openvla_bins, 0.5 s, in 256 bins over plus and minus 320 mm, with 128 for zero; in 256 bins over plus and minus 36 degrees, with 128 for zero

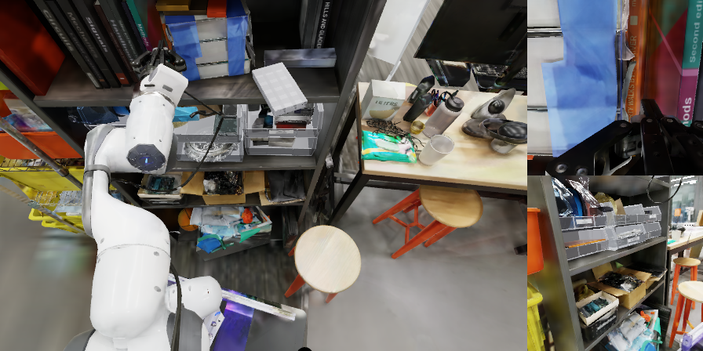R -255 -324 671, -10 -86 49, -100 7 -6, 1. Camera 1055, 0 -49 -87

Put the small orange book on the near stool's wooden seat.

131 127 129 128 128 129 93
